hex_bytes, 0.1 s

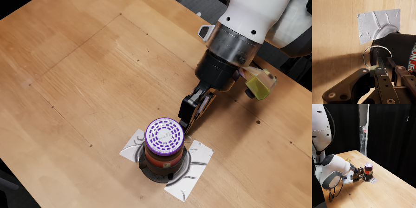R 54 556 231, -43 73 -54, -46 -69 -56, 12. Camera 597, 0 89 46, 100 0 0

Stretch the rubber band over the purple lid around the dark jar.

8007FA823800800800DEB
